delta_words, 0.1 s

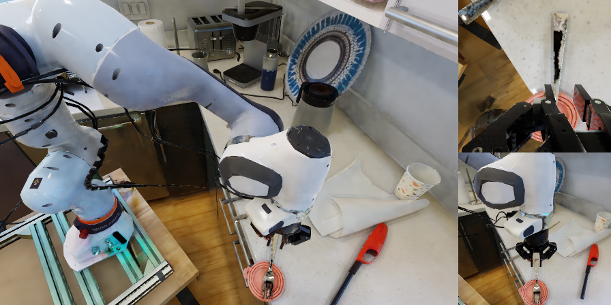R 115 584 266, -1 100 0, 97 1 -25, 27. Camera 658, 0 71 71, 100 0 0

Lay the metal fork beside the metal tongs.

R right 1 down 28 near 6 tipright 1 open 1
